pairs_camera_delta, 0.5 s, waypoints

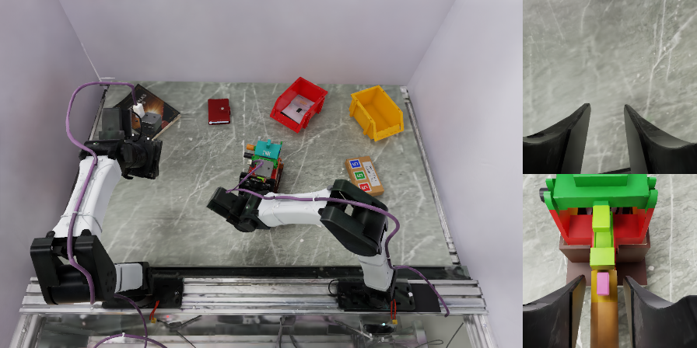R -7 41 1015, 21 -56 80, 97 22 -10, 42. L -301 -13 936, 11 -3 99, 97 22 -10, 37. Camera 953, 3 -52 -85

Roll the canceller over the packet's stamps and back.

R: position x=-1 y=+1 z=+1 rotation rx=-0.2 ry=-0.2 rz=+0.0 grip=-42 | L: position x=+0 y=+0 z=+0 grip=+1
